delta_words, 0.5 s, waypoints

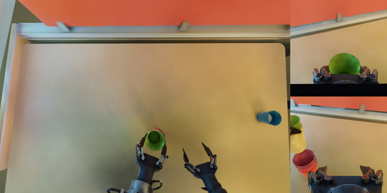R 205 638 -148, -21 65 73, 96 0 28, 88. L 36 574 -100, 27 64 72, 94 0 -35, 75. Camera 808, -1 99 11, 100 1 0

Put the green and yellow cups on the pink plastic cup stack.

R right 32 up 6 cw 2 open 1 L right 19 down 17 near 10 cw 2 close 41
